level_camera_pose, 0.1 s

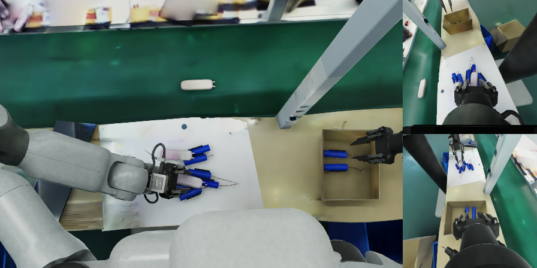R 406 1207 171, -49 87 -2, 3 3 100, 36. L -34 1281 96, 50 86 5, -14 14 -98, 41. Camera 1321, 0 98 18, 100 0 0
R602802293451587498503503600036 L491820274550586505486514402041

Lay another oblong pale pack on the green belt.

R598788284453588491499510600036 L492822274550587505485514402000
